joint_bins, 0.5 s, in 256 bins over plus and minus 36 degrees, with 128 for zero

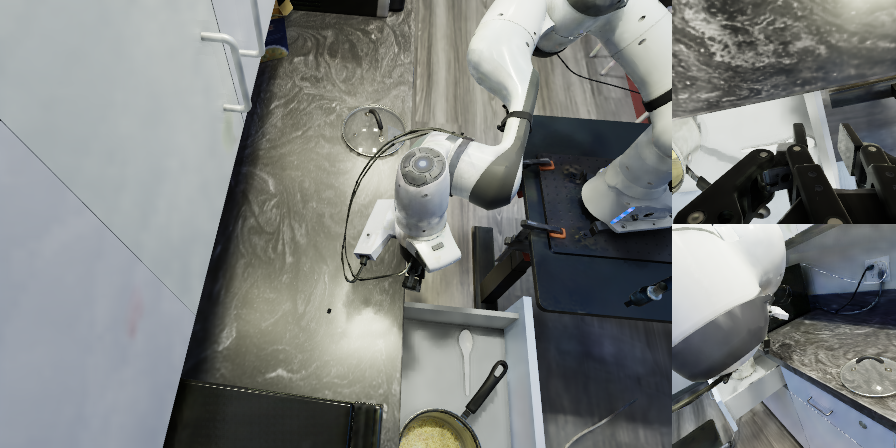R joints -42 71 81 -111 -63 110 -101, 511 294 42, -14 18 -97, -32 -94 -13, 29. Camera 667 629 939, 3 -45 -89, -100 -7 1

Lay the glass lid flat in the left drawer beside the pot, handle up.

86 123 137 141 143 101 127 87
